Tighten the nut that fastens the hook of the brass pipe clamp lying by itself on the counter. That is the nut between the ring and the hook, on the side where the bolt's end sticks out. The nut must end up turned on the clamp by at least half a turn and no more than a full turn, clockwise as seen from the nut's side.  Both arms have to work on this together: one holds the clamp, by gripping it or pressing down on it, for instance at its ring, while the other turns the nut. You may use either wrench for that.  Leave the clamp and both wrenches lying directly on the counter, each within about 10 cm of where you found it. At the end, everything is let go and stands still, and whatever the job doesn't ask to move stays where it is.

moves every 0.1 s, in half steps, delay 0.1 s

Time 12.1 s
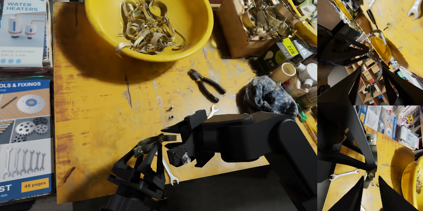C566 R524623273440578515468459586027e616601233 L516619269536508593441579516050e442612173

R499498502500500500480
R500498500500500500489
R499496502500500500489
R497496500500500500489
R498498499481524505490
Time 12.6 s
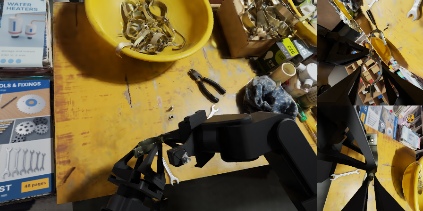C566 R524623273440579514468460586012e616602232 L516620269536508593441579516050e442612173

R500498497464548509490
R501504496457556511490
R503504497457560511490
R503500497457558514490
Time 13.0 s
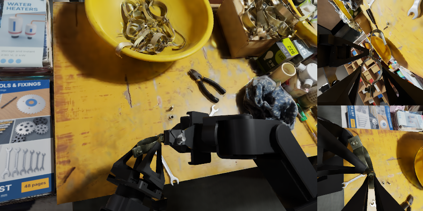C566 R524623273441579513501484599012e615607229 L515619269536508593441579516050e442612173

R503498497457558514490e493534471
R503496497457560514490e495524478 L503498500
R507496498460558511490 L506498500
R503496497458558512490
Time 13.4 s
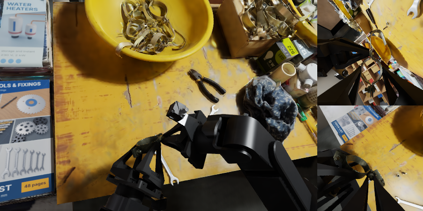C566 R524623272440579513543517589012e612614223 L515619270536508593441579516050e442612173

R503496500457558514490e477520484
R503496500457558514490e482508493
R504496501458556509490
R503496503478534505490
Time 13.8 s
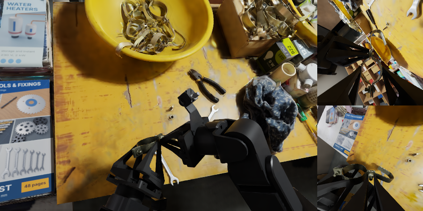C566 R523623272440579513572546553011e607619219 L515619269536508593441579516050e442612173

R505498504495510503490
R507500504e512498502
R507500504
R507500504
